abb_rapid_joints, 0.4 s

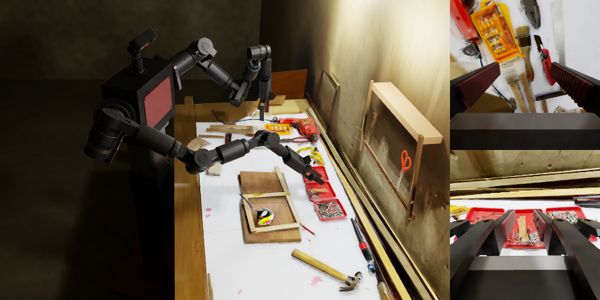R joints -23 87 55 -47 23 50 31, 739 78 86, 68 33 -66, 43 -90 0, 34. L joints 50 71 -96 -114 -49 143 -50, 376 464 120, 2 -2 -100, 1 -100 2, 86. Camera 862 -1473 1265, -28 78 -56, 94 34 0
T_ROB_R: MoveAbsJ [-22.7,86.7,54.8,-47.1,23.1,49.9,31.2], vmax, fine, tool0;
T_ROB_R: g_MoveTo 34.4;
T_ROB_L: MoveAbsJ [49.5,71.1,-96.4,-113.8,-49.1,142.7,-50.4], vmax, fine, tool0;
T_ROB_L: g_MoveTo 85.6;

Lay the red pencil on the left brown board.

T_ROB_R: MoveAbsJ [-23.0,87.1,56.6,-47.4,20.3,52.0,33.7], vmax, fine, tool0;
T_ROB_R: g_MoveTo 36.3;
